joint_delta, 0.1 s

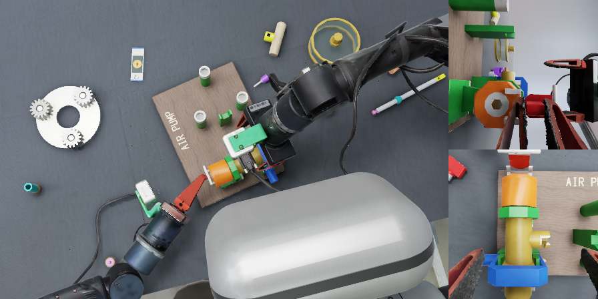R joints 29 152 -51 -15 -68 1, 310 -19 150, -7 42 -91, 98 18 1, 74. L joints 25 126 -52 1 -36 -28, 276 90 112, 62 -78 1, -1 1 100, 13. Camera 166 75 1037, 17 -5 -98, -26 -96 0

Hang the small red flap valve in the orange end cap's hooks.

R500500500500500500501 L498502494504506496487
